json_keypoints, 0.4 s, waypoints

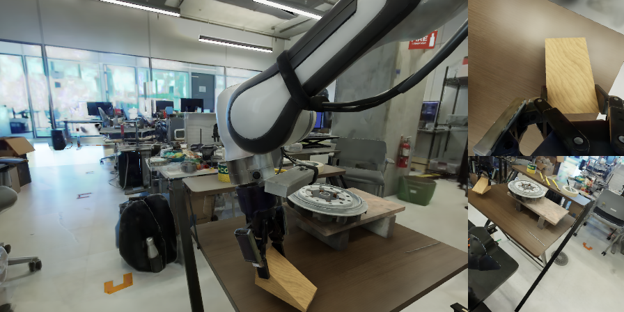R 567 297 63, -27 -15 -95, -47 88 0, 61. Camera 243 530 358, 89 -40 -20, -40 -91 2
{"arm": {"points": [599.6, 315.0, 177.3, 585.8, 261.7, 63.3, 547.7, 333.0, 63.2]}}

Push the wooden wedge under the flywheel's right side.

{"arm": {"points": [608.5, 246.5, 286.6, 578.1, 217.8, 172.2, 568.5, 257.3, 172.1]}}
